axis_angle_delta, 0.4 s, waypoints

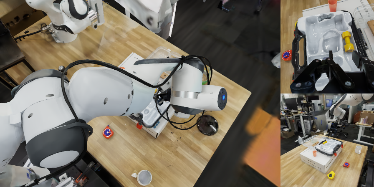R 632 -176 233, 3 67 -74, 98 -17 -12, 48. Camera 269 -351 1001, 36 28 -89, 62 -78 1

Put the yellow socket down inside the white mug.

position: 3.0 0.7 -0.6; rotation: 0.50 -0.70 0.51 11.0; gripper: 4.4
